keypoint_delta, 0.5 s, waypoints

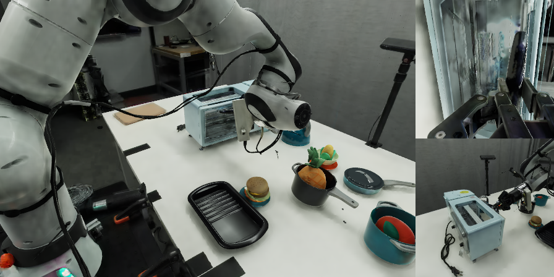R 100 374 863, -41 31 86, -12 -95 29, 21. Camera 554, -2 50 87, 100 4 0

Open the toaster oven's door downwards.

R524518461504540486490466509
